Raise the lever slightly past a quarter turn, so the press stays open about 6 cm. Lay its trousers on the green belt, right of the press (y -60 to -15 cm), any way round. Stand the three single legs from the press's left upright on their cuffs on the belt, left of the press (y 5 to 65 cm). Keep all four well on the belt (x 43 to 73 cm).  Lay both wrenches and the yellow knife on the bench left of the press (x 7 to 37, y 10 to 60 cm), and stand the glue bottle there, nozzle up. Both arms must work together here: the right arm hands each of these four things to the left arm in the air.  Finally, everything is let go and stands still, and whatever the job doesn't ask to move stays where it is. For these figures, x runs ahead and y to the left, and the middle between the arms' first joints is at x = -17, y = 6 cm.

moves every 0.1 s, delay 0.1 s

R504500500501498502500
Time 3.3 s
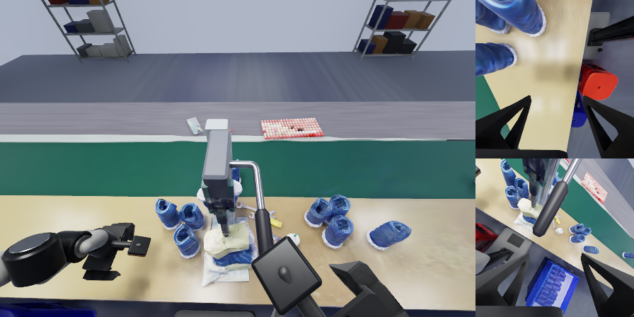C549 R523576257499582557581467548089e548556159 L417646282501600498499498400089e360558231

R508500501501497504500
R514501502502495508500
R518502502503492510500
R519503507505490513500e487537482
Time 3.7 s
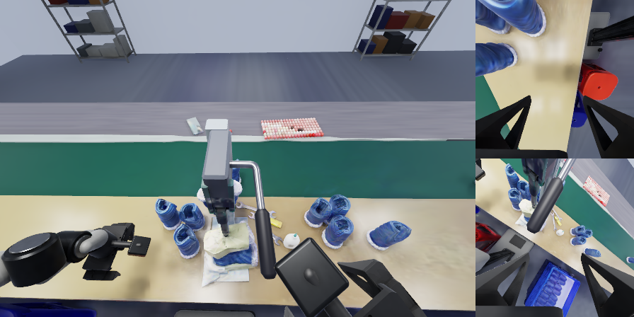C549 R529576257489580559580473553089e547564157 L417646282501600498499498400089e360558231

R517505510505488515500e484521481
R513513516503489516500
R509516521503489516500
R502514525504488515500
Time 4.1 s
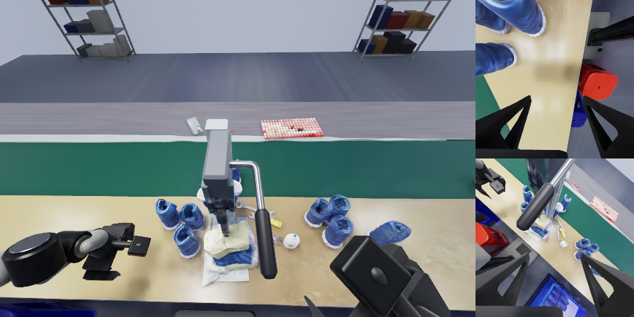C549 R533580264462571560574485565089e545570154 L417646282501600498499498400089e360558231

R503510527505489514500e504468506
R503510528505489513500e506454511
R503515527503489513500
R502517525503489514500
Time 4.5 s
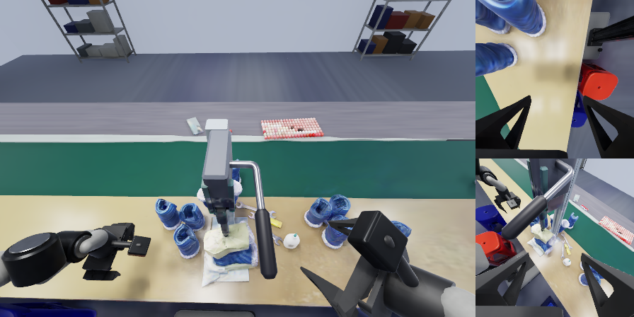C549 R533583275439555557564491576089e547558159 L417646282501600498499498400089e360558231

R500514525503489513500
R495510520503488512500e508446548
R488510515503487512500
R480510506502487514500
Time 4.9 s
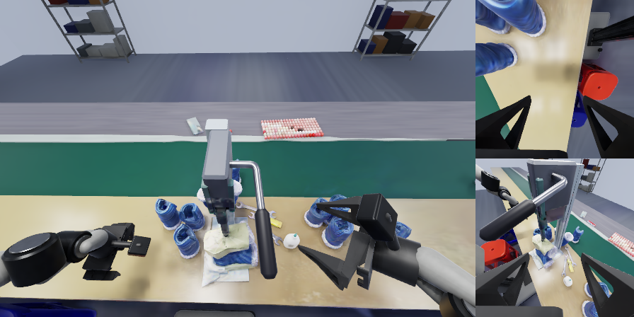C549 R529585284419534548550496587089e551541175 L417646282501600498499498400089e360558231

R475512499501488514500
R471507497502488513500
R473506498502490511500
R481505499501493507500
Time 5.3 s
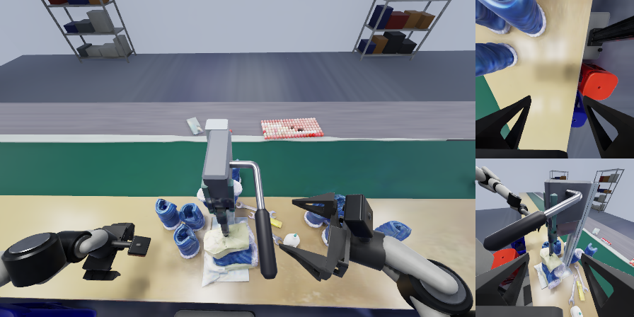C549 R520587284409519538538499592089e553536187 L417646282501600498499498400089e360558231

R484503501500497503500
R485501503e505504502
R485500504e505504501
R493506502
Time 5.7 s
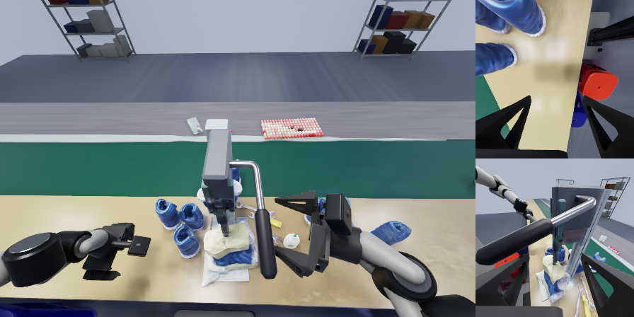C549 R513585285408516535535496594089e554536190 L417646282501600498499498400089e360558231

R498510499496501500500
R497498496
R498491493
R499491494
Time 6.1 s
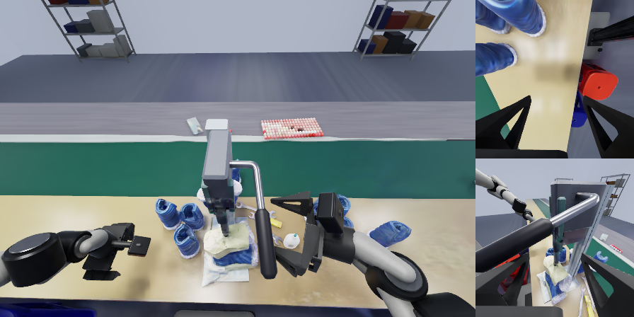C549 R513586284408517536537501593089e554536189 L417646282501600498499498400089e360558231

R500495498
R498498499
R498499498
R497499498
R497498499
R498498499
R498499498
R498492495
R497484494501498501500
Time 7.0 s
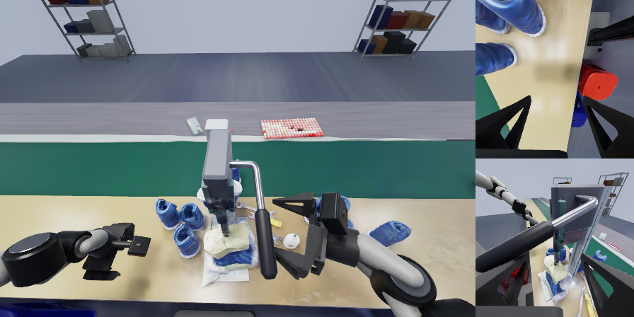C549 R513585284409518537538502592088e553537185 L417646282501600498499498400089e360558231

R496471492502498502500
R494462492503497503500
R492453495504497503500
R492451499504497504500
